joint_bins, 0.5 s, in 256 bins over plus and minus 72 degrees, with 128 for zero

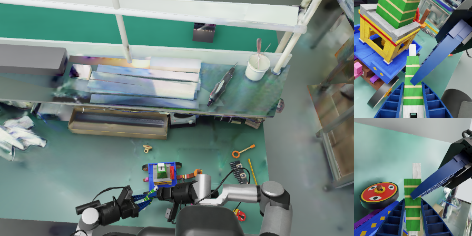R joints -59 -35 80 -108 125 -29 -7, 244 157 159, -4 76 -65, -6 64 76, 23. L joints 29 37 4 -112 105 58 154, 229 178 150, 42 -80 -42, -66 -59 46, 27. Camera 57 56 1356, 45 1 -89, 6 -100 2

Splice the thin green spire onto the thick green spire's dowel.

128 128 128 128 128 128 128 23 128 125 130 128 126 131 128 104
